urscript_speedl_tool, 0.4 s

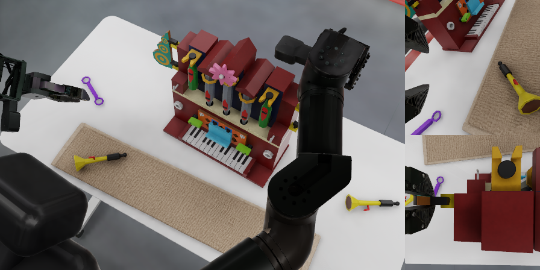R 266 926 564, 0 100 1, 54 0 84, 10. L -329 1038 698, 68 71 20, -73 61 31, 50. Camera 1204, 0 87 49, 100 0 0

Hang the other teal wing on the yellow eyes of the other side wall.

speedl(in_tool([0.000, -0.001, 0.013, 0.00, 0.00, 0.00]), a=5) # right
rq_move(255) # right
speedl(in_tool([0.000, 0.000, 0.000, 0.00, 0.00, 0.00]), a=5) # left
rq_move(119) # left
